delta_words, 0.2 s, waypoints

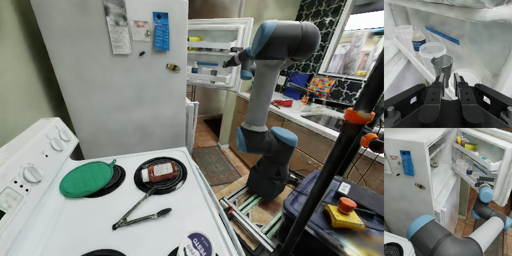R 265 88 1277, -36 38 85, 92 0 39, 15. Camera 531, 2 45 89, 100 -6 0

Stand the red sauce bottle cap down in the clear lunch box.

R right 7 up 17 near 27 cw 2
